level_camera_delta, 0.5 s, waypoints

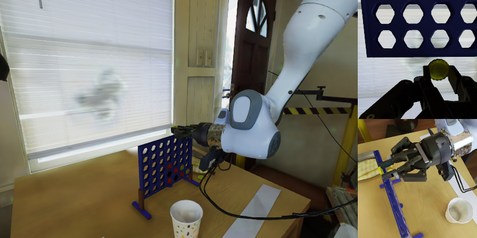R -4 209 660, -70 11 70, -71 0 -71, 31. Camera 479, 0 25 97, 100 -1 0

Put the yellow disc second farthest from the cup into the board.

R501510500500500499470
